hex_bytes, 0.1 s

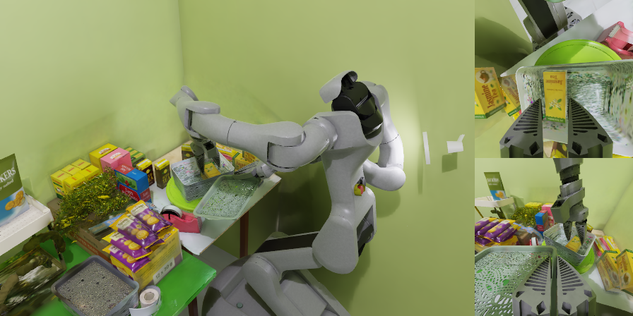R -2 926 1239, -76 57 31, 37 0 93, 12. L -117 1011 1404, 13 97 22, -87 22 -45, 65. Camera 1163, 0 56 83, 100 0 0

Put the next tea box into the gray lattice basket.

800800800800800800FFF7DF7AE6EE8097FE7FB73C
